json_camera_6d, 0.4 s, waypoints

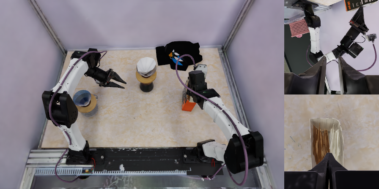R 272 -31 934, 19 -32 93, 98 15 -15, 0. L -96 -47 843, 81 43 40, 37 -90 22, 20. Camera 955, -4 -49 -87
{"right": {"position": [0.272, -0.031, 0.934], "rotation": [0.089, -0.935, -0.344, 0.978, 0.147, -0.146], "gripper": 0.000}, "left": {"position": [-0.096, -0.047, 0.843], "rotation": [-0.456, 0.031, 0.890, 0.366, -0.904, 0.219], "gripper": 0.020}}

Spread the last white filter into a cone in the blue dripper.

{"right": {"position": [0.270, -0.038, 0.923], "rotation": [0.083, -0.928, -0.362, 0.981, 0.140, -0.133], "gripper": 0.000}, "left": {"position": [-0.096, -0.046, 0.844], "rotation": [-0.457, 0.030, 0.889, 0.368, -0.903, 0.220], "gripper": 0.020}}
